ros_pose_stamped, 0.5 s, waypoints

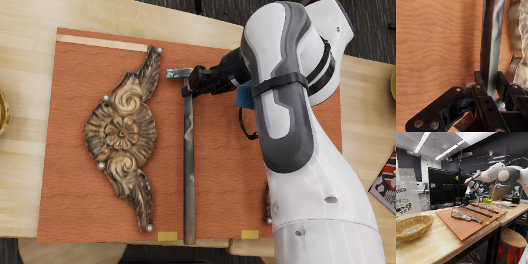R 625 39 72, -17 58 -80, 3 81 58, 23. Camera 449 193 732, 12 -24 -96, -5 -97 24
pose: {position: {x: 0.6247, y: 0.0391, z: 0.0725}, orientation: {x: 0.014, y: -0.948, z: -0.307, w: 0.086}}
gripper: {position: 0.0225}

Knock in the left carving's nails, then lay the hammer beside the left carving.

pose: {position: {x: 0.6406, y: 0.0363, z: 0.0565}, orientation: {x: -0.008, y: -0.945, z: -0.320, w: 0.065}}
gripper: {position: 0.0008}
